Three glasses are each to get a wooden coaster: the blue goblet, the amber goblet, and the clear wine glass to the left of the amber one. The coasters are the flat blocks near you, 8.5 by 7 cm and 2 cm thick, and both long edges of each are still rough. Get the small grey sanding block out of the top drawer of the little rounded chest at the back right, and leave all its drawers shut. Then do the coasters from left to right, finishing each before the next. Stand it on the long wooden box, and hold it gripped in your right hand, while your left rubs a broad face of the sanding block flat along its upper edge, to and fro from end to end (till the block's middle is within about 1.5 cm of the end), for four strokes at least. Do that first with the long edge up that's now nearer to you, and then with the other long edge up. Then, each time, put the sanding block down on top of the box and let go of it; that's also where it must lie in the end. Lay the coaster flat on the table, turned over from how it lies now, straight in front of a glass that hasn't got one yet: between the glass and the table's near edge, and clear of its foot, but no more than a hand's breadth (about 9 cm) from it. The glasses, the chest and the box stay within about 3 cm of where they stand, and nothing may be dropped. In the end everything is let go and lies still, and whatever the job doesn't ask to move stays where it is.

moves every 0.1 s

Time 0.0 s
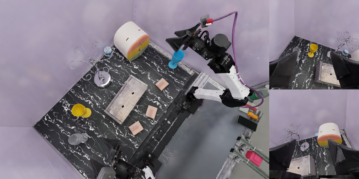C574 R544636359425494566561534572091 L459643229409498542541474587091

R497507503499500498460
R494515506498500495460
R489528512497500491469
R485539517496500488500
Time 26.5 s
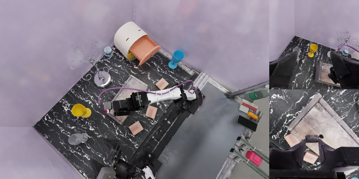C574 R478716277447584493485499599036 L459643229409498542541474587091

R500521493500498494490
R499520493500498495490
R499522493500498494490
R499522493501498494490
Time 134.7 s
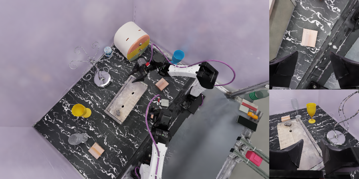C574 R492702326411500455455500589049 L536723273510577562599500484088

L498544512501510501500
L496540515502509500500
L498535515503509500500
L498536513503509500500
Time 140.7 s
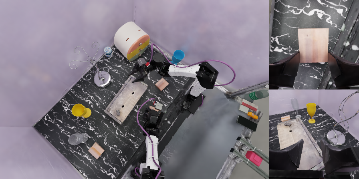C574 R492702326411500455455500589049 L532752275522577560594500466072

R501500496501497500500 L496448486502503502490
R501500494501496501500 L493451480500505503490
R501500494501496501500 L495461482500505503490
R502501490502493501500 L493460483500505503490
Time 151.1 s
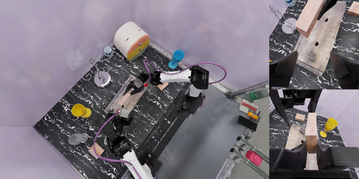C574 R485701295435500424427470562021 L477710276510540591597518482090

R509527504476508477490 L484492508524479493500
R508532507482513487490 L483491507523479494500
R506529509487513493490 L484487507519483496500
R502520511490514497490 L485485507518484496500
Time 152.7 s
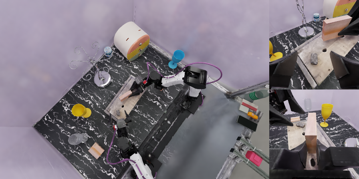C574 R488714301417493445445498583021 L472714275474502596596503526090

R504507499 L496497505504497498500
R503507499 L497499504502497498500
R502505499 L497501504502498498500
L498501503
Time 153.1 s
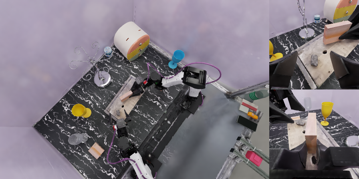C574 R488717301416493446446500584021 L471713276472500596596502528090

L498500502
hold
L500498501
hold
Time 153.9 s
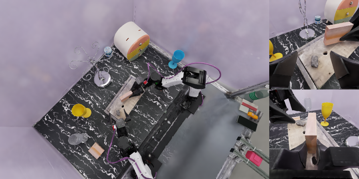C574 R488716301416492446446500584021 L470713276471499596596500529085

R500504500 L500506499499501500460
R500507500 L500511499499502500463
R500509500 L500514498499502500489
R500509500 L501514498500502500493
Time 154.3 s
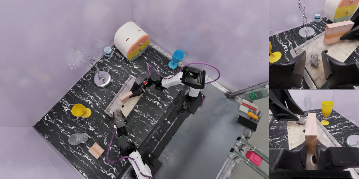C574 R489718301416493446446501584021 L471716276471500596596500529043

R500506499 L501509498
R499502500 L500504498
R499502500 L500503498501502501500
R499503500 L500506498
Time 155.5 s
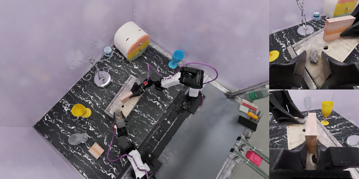C574 R489719301416492446446500584021 L471721276473500596596500527042

R500503500 L500501498
R500503500
R500503500
R500503500
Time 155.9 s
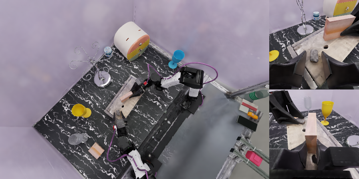C574 R489719301416491446446500584021 L471721276474500596596500526042

R500503500
R500503500
R500503500
R500503500
R500503500
R500503500
R500503500 L499500500500500500460
R500503500 L499500500500500500460
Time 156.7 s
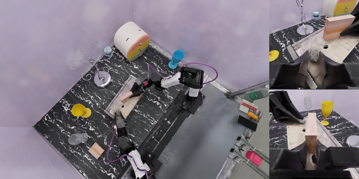C574 R489719301416491446446499584021 L471721276474500596596500526026

R500503500 L499500500500500500471
R500503500 L500501500500500500478
R500503500 L500501500500500500478
R500503500 L500501500500500500478
R500503500 L500495500500498500490
R500503500 L500489500501495500490
R500503500 L499473500501488500490
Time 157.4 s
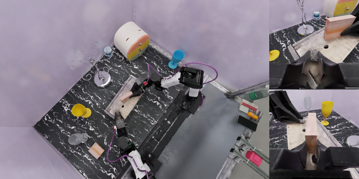C574 R489719301416491446446499584021 L471721275473500596596500527023

R500503500 L498458500502482500490
R500503500 L497446504503477499490
R500503500 L492442506504473499490
R500503500 L491458515502470497490
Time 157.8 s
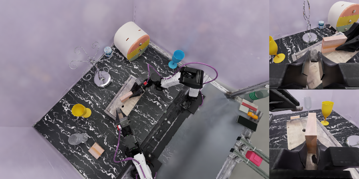C574 R489719301416491446446499584021 L474704278458494591591500542023

R500503500 L492475523500470495490
R500503500 L492487522499474495490
R500503500 L490493522499476496490
R500503500 L491492518500478498490
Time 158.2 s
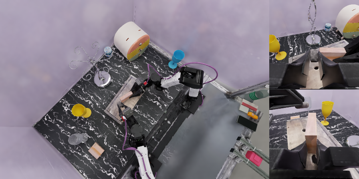C574 R489719301416491446446499584021 L475701286444497583583498556023

R500503500 L494488519502481499490
R500503500 L498487518503485499490
R500503500 L498486514504487500490
R500503500 L497487511505489500490
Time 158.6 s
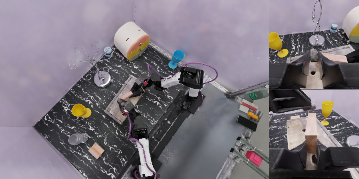C574 R489719301416491446446499584021 L474701292432499573573499568023

R500503500 L499489510505491500490
R500503500 L501491509505493500490
R500502500 L501491510505494500490
R500503500 L501489508505496501490
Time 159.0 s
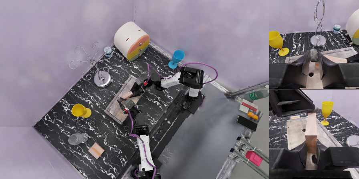C574 R489719301416491446446499584021 L474703293428499569569499572023

R500503500 L501490507505497501490
R500502500 L502492505504498501490
R500502500 L503493505504498500490
R500502500 L503493504503499500490
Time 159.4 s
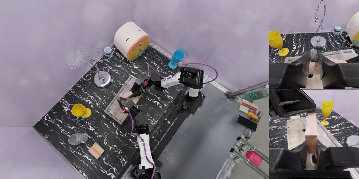C574 R488719301416491446446499584021 L473703294426498568568497574023

R500503500 L503493504
R500502500 L503493504
R500502500 L503492504
R500502500 L503493504
R500502500 L502493504
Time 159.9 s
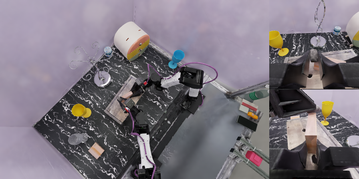C574 R488719301416491446446499584021 L474702294426498567567497574022

R500502500 L501493503
R500502500 L500495502
R500502500 L500497501
R500502500
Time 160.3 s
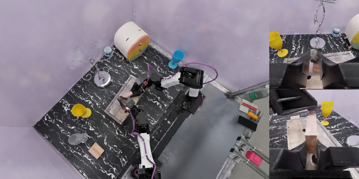C574 R488719301416491446446499584021 L474701295426496567567496574022

R500502500
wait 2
L501506500497500500490
L501511500494501500490
L501519499491501500490
L501526497488501499490
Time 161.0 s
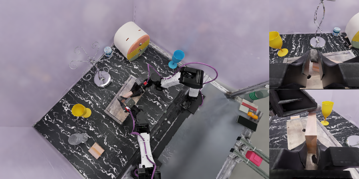C574 R488719301416491446446499584021 L474702295426497567567497574022

L511523506490508499490
L522519514493515498490
L530518520493521498490
L537518525493527498490
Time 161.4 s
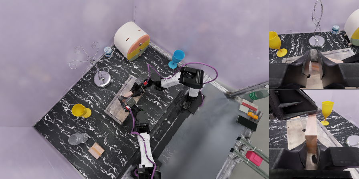C574 R488719301416491446446499584021 L476703297429499571571499571022

L541519526493529498490
L543519525494530498490
L543519522494529498490
L543519520494529497490
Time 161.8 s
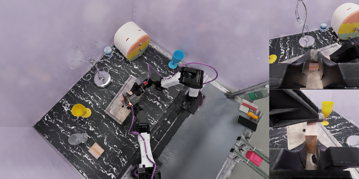C574 R488719301416491446446499584021 L484703303446499584584500554022

L542519517494528497490
L542519515494527497490
L539519512494524497490
L535520509494522497490
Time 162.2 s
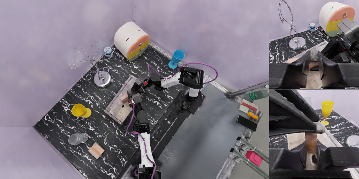C574 R488719301416491446446499584021 L491703307461499592592500539022

L528530504490517497490
L522538500487513497490
L517544497484509497490
L516549496483509497490
L516553495481508496490
L515556494480508496490
L515558494479508496490
L513560493478507496490
L511562492478506496490
L510564490477505497490
L509565490477505497490
L509565490477505497490
L509565490477505497490
L509565490477505497490
L509565490477505497490
L509565490477505497490
L509565490476505497490
L509565490477505497490
L509565490477505497490
L509564490477505497490
L509564490477505497490
L506542494485504498490
L503519497494502498490
L489521492492495500490
L474522487492487501490
L472522486491486501490
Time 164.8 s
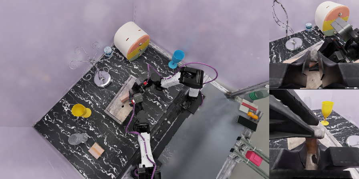C574 R488719301416491446446499584021 L493703307465499594594500535022

L467521481492481501490
L461521477491476501490
L457521473491473501490
L456520471491472501490
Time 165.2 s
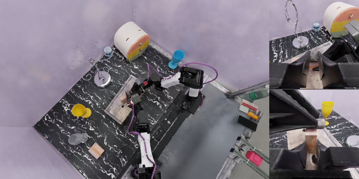C574 R488719301416491446446500584021 L486703304452499587587499548022

L457520468491471501490
L458519467491471501490
L460518465492471501490
L462518464492472501490
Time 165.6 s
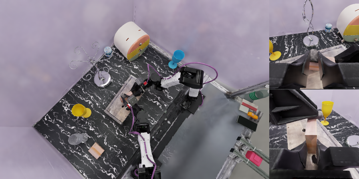C574 R488719301416491446446500584021 L480703300436499577577499564022

L467518466492475501490
L472517470492479501490
L490516486494492500490
L508514502496504499490
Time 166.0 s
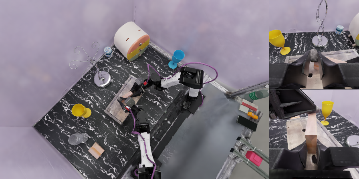C574 R488719301416491446446500584021 L474703294424499565565499576022

L513514508496508498490
L521514515496515498490
L530514522496522498490
L536514527496528498490
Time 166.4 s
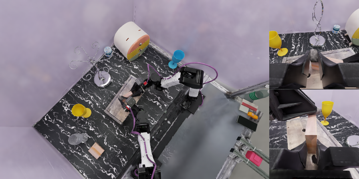C574 R488719301416491446446500584021 L476703297429499571571499571022

L539515526496529498490
L539516524495529498490
L539516521495528498490
L539516518495528498490
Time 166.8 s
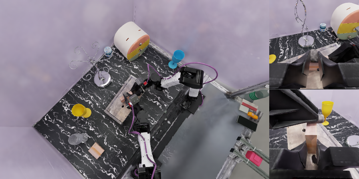C574 R488719301416491446446500584021 L483703302444499583583499556022

L540517517495527498490
L538517513495525498490
L534517510495522498490
L512519501493510499490
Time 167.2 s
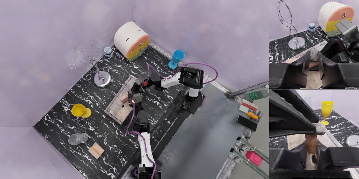C574 R488719301416491446446500584021 L491703307460499592592500540022

L491521493492498500490
L483521490492493500490
L473521484492486501490
L464521479491479501490
L457521473491474501490
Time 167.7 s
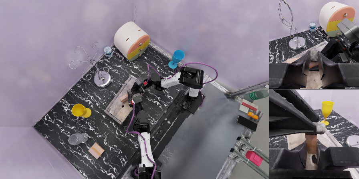C574 R488719301416491446446500584021 L490703306459499591591499541022

L454520470491471501490
L454520467491470501490
L455519465491470501490
L458519464491470501490
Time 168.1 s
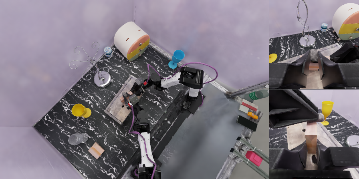C574 R488719301416491446446499584021 L481703301440499580580499560022

L460518463492471501490
L464517464492474501490
L469517467492477501490
L489515485494491499490
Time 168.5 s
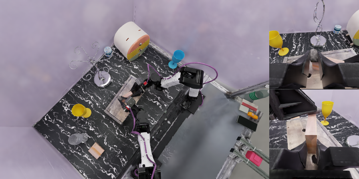C574 R488719301416491446446499584021 L474703295425499566566499575022

L507514501496503499490
L512514507496508498490
L520514514496515498490
L529514522496522498490
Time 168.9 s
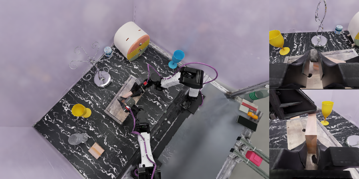C574 R488719301416491446446499584021 L475703295426499567567499574022

L536514526496527498490
L539515526496529498490
L540515523496529498490
L540516521495528498490
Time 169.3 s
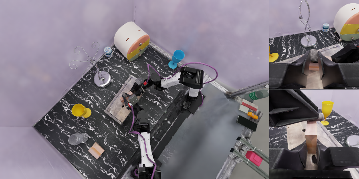C574 R488719301416491446446499584021 L482703302442499581581499558022

L540516518495527498490
L540516516495527498490
L538517513495525498490
L535517510495523498490
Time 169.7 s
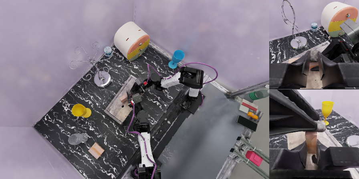C574 R488719301416491446446499584021 L490703306458499591591500542022

L512519501494510499490
L491521493492498500490
L482521490492493500490
L472521484492486501490
L463521478491479501490
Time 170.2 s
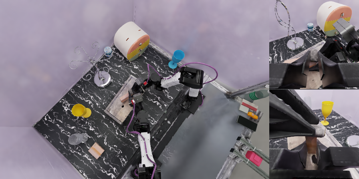C574 R488719301416491446446499584021 L491703307461499592592500539022

L456521473492473501490
L454520470491471501490
L454520467491470501490
L457519466492471501490
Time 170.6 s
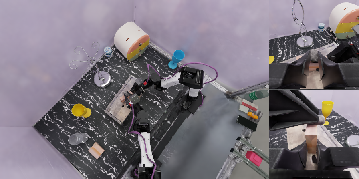C574 R488719301416491446446499584021 L483703303444499583583499556022

L459518464492471501490
L461518463492471501490
L466517465492474500490
L471517468492478500490
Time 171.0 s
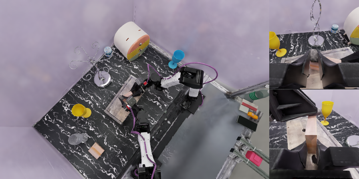C574 R488719301416491446446499584021 L476703296428499569569499572022

L478525474488484500490
L484532478485489500490
L487537480483492500490
L488541480481492500490
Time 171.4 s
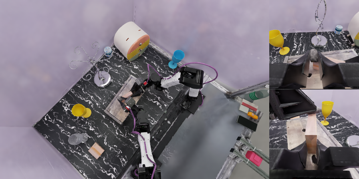C574 R488719301416491446446499584021 L474703295424499566566499576022

L488544480480493499490
L488547479479493499490
L488550479477493499490
L491551481477494499490
L493553482477496499490
L494554483477496499490
L494554483477496499490
L494554483476496499490
L494554483476496499490
L494554483476496499490
L494553483477496499490
L494553483477496499490
L493553483477496499490
L494554483477496499490
L494548485479497499490
L495543487481498499490
L497528492487500499490
L499514497493501500490
L499511498494502500490
L500497496496501500490
L501482494499500500490
L501478493
R500496500 L503472479501496500490
R500492500 L505470466501493500490
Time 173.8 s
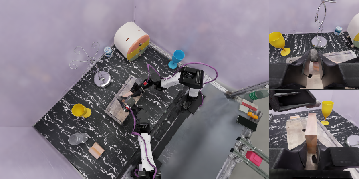C574 R488719301416491446446499584021 L475698293424499565565499576022

R500491500 L506476463500492500490
R499483503501499497490 L505485464498492500490
R498474506502498494490 L502496467496492500490
R496474515503496488490 L501507476493493499490
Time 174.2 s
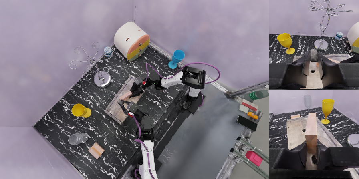C574 R488719301416497445445503583021 L477689285420496560560494580022

R495476522505494484490 L501512484493495500490
R499478529504491482490 L503514493493495500490
R504480534503491481490 L506513499494495500490
R514482535500490480490 L509513504495494500490
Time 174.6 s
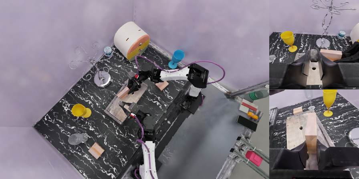C574 R486716309422515439441516579021 L479690284417498556556496582022

R520483532497488481490 L509511507495494500490
R527484526492486483490 L508506507497493500490
R531486521488485484490 L507502506499493500490
R535485517483486488490 L507501506499493500490
